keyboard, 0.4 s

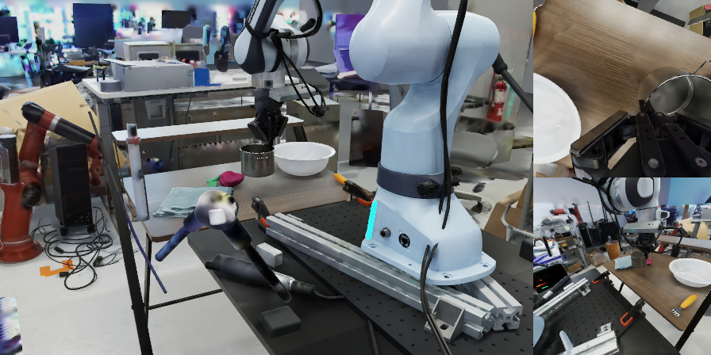R 6 360 1253, 1 100 0, -70 0 -71, 3. Camera 493, 0 33 94, 100 0 0

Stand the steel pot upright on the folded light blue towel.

> f2 s1 x3
